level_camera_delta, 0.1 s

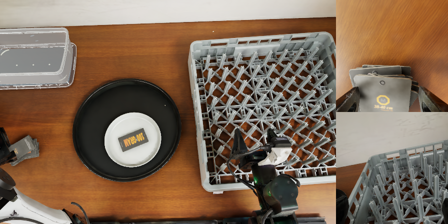R 216 717 226, -10 9 99, 97 24 8, 93. L -525 866 215, -1 100 2, -55 -2 84, 59. Camera 900, -2 93 37, 100 2 0

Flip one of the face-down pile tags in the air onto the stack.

R500500500 L502500499499501500499
